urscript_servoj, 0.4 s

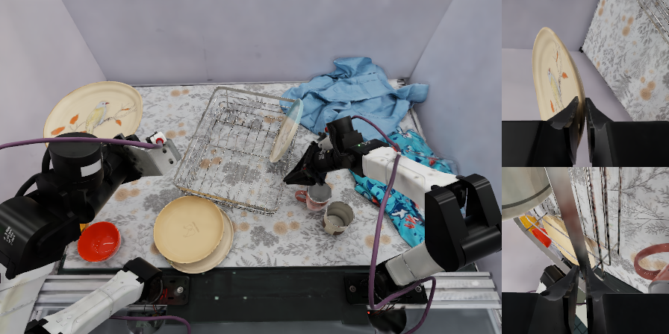R joints 21 89 53 -21 -36 58, 274 -68 119, 21 70 -68, -35 -60 -72, 7. L joints -31 46 81 -62 -22 56, 207 284 381, 90 -10 -42, -43 -35 -83, 7. Camera -128 22 849, 52 2 -86, 0 -100 -2
servoj([0.3642, 1.5481, 0.9304, -0.3699, -0.6256, 1.0155]) # right
rq_move(236) # right
servoj([-0.5485, 0.8032, 1.4138, -1.0862, -0.3753, 0.9742]) # left
rq_move(237) # left

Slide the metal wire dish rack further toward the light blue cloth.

servoj([0.3431, 1.5644, 0.9492, -0.3744, -0.6122, 0.9827]) # right
rq_move(255) # right
rq_move(255) # left
